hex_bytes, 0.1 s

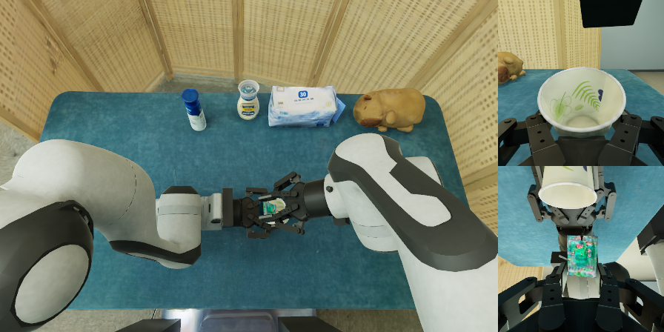R 52 629 143, -78 62 -1, 0 -2 -100, 34. L 95 759 160, 99 10 4, 4 0 -100, 60. Camera 846, 2 93 36, 100 -2 0

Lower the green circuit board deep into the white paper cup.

8077FF8167FD7D57E7FDA7FD8288058008008004BC
